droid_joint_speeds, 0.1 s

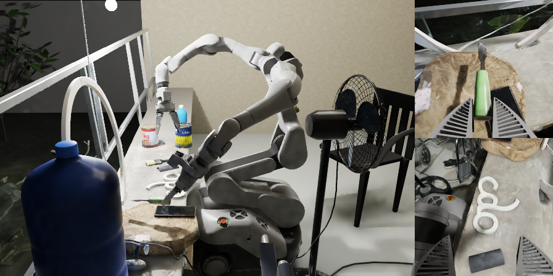R joints 45 -28 -138 -76 70 -5 57, 556 -40 230, -7 49 -87, 99 13 0, 107. L joints -37 86 131 -70 -68 20 -41, 576 553 153, 56 -26 -79, -38 -92 4, 30. Camera 558 1842 877, -11 -93 -34, -99 11 0

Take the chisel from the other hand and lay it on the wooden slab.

[0.00, 0.00, 0.00, 0.00, 0.00, 0.00, 0.00, 0.10, 0.03, -0.04, 0.19, 0.24, -0.36, -0.27, 0.23, 1.00]
